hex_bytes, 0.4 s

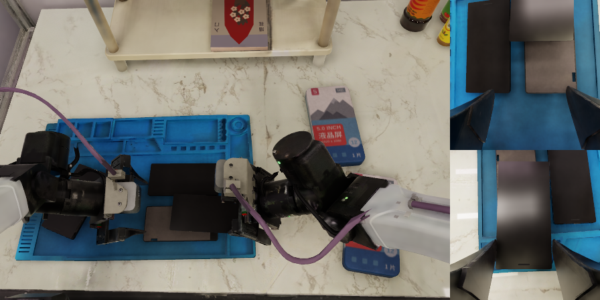R -19 639 199, -84 53 6, 5 -4 100, 67. L -191 657 218, 80 59 10, 1 16 -99, 85. Camera 701, -5 89 45, 100 5 0

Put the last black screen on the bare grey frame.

80E80D80A7FF7F88075CA7FD7F97F68027FB807000
